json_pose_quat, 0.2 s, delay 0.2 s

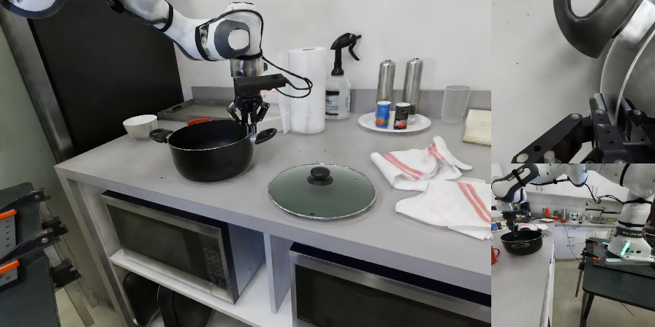R 755 15 81, -4 1 -100, -96 29 4, 15. Camera 265 -673 385, 50 75 -43, 80 -59 -10
{"arm": {"position": [0.755, 0.015, 0.081], "rotation": [0.014, 0.594, -0.804, -0.013], "gripper": 0.015}}

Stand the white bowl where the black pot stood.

{"arm": {"position": [0.754, 0.015, 0.096], "rotation": [0.013, 0.598, -0.801, -0.013], "gripper": 0.035}}
